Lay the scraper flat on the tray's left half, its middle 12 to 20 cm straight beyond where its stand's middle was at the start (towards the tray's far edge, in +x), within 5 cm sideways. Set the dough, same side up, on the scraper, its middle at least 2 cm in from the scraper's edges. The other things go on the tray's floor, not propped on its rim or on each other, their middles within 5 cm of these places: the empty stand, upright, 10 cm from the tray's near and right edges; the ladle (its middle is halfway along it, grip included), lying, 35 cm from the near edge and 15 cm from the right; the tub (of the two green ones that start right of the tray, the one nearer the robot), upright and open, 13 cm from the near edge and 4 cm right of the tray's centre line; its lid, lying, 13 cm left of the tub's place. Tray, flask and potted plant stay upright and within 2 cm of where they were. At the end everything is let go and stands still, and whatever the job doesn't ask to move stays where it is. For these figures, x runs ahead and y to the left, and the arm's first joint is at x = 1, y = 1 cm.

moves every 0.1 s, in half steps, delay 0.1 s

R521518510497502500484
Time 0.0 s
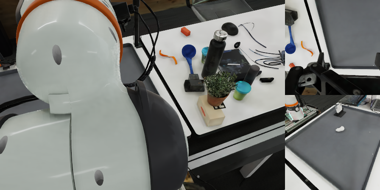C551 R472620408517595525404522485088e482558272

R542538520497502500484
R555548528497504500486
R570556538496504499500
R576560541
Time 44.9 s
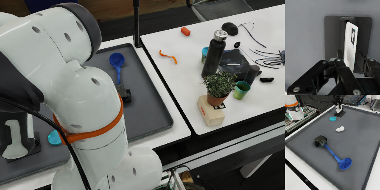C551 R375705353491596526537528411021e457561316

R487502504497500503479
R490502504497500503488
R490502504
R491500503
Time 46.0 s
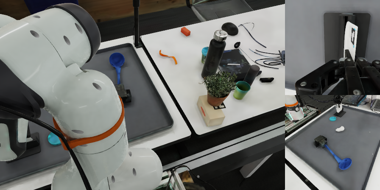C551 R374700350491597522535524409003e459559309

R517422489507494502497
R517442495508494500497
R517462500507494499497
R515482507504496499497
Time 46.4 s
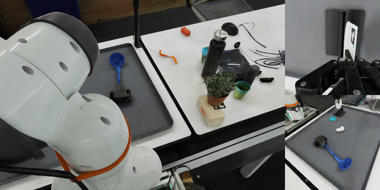C551 R374691348489596525535527411003e462557295

R513494507
R508500509
R504500504
hold
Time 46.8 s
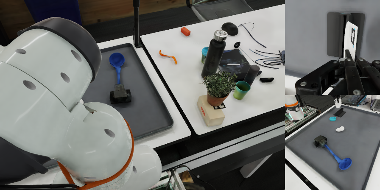C551 R376690349489596526536528411003e463556292

hold
hold
hold
hold
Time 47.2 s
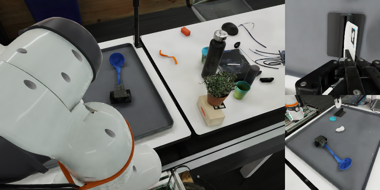C551 R376690349489596525537527411003e463556292

hold
R487504530501498499497
R475506558503496500497
R468508573
R458514586500496503497
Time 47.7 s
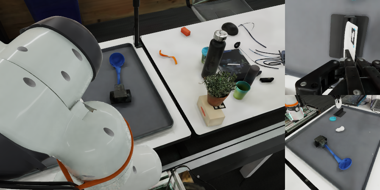C551 R376690354489596528540529413003e462557296

R448520587499496504497
R444520588499496504497
R441522591497496506497
R441522594497496506497
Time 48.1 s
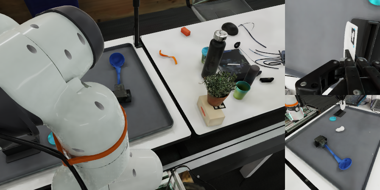C551 R371691367488595529543531415003e460559309

R441520594498496507497
R441520594500496506497
R441520594500496506497
R441520591501496504497
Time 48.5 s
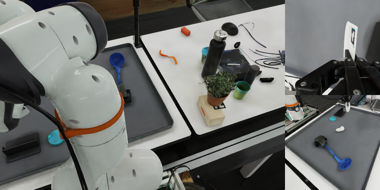C551 R366693380486595529546532417003e458563323

R444532583501494504497
R448540570501494504497
R454544559501494504497
R460542548501496504497
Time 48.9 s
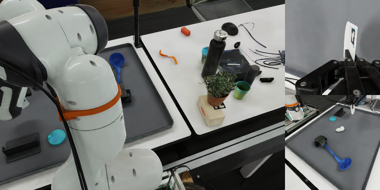C551 R361697391485594529547533418003e456568333

R463536539
R469522528
R473520518
R479518512
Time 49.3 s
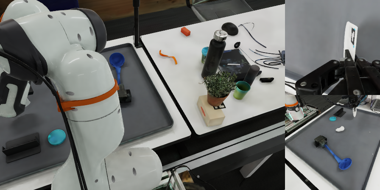C551 R359701395484595528548532419003e454572339

R481520510
R482522507
R480522508
R480522508
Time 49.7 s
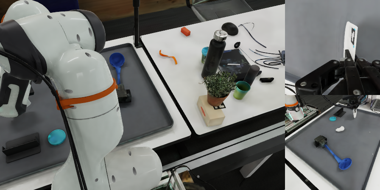C551 R359704396485595529549532419003e453574340

R480518508501502507497
R480512505501502507497
R480506505501502507497
R479502504501502507497
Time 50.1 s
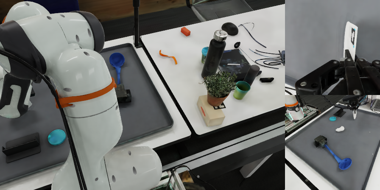C551 R359706396485595528550532419003e452575342

R480500503501502507497
R480502503501502507497
R483502503501502507497
R486502500
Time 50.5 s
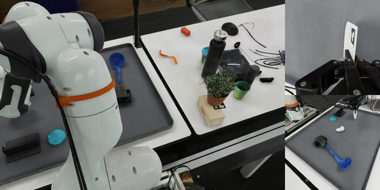C551 R358706397485594529549533419003e452576342

R492502500
hold
hold
hold
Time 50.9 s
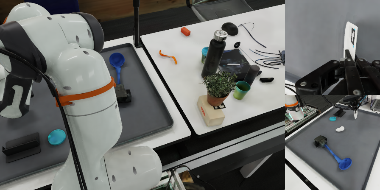C551 R356706397482594529548534419003e452577343

hold
hold
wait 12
R504498499500500500540
R503498497500500500540
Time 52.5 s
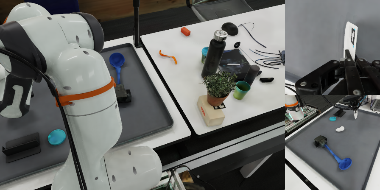C551 R356706397482594529548534419004e452577343

R503498497500500500540
R504500496500500500540
R506500494499500499540
R504502493499500499540
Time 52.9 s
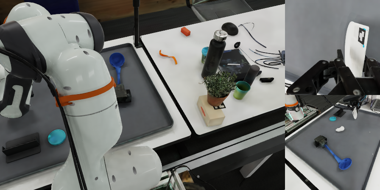C551 R356706397482594529548534419039e452576343

R504500496499500499540
R504500496500500500540
R506508489500500500531
R510516482500500500522
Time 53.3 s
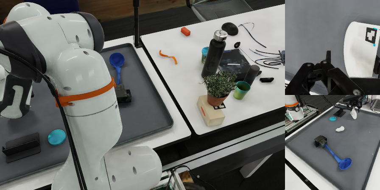C551 R357706396483594529548534419074e452576342

R513522476500500500514
R514526475500500500505
R516526473
R514524475
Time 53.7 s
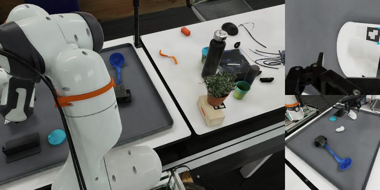C551 R359710393483594529549534420088e451576342

R516528471
R517530466
R524482468
R533432471
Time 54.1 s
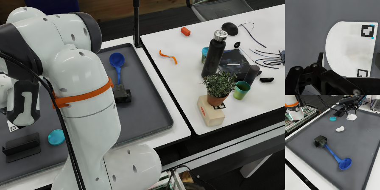C551 R362714388483594529549533420088e452575340

R551416495496514499482
R575418514490522496482
R589440525487524493484
R599468532483526491494
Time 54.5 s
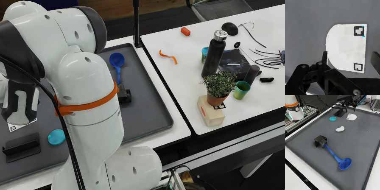C551 R367703389483595528542532415073e456569335

R600486534482526490500
R594494534480526491500
R590496535480524491500
R587494535479524493500
